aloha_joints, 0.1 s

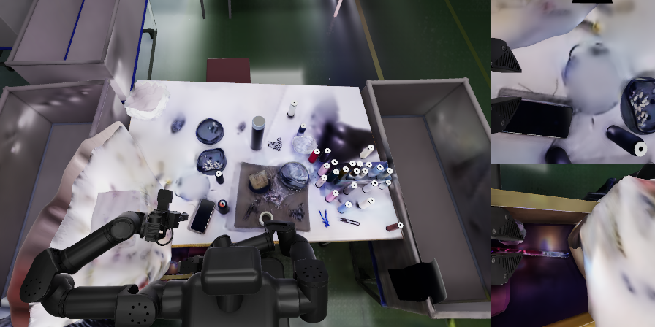R joints -41 -7 99 -108 -61 51 -30, 111 233 141, 4 58 -81, 100 -7 1, 17. L joints -110 90 -108 -145 151 40 71, 307 229 380, 30 -5 -95, -18 -98 0, 31. Camera 64 -36 1487, 39 -2 -92, -4 -100 1
[-1.928, 1.567, -1.892, -2.533, 2.637, 0.706, 1.240, 0.29, -0.712, -0.121, 1.721, -1.880, -1.056, 0.891, -0.528, 0.15]

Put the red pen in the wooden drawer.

[-1.928, 1.567, -1.892, -2.533, 2.637, 0.706, 1.240, 0.29, -0.728, -0.138, 1.684, -1.947, -1.117, 0.943, -0.568, 0.16]
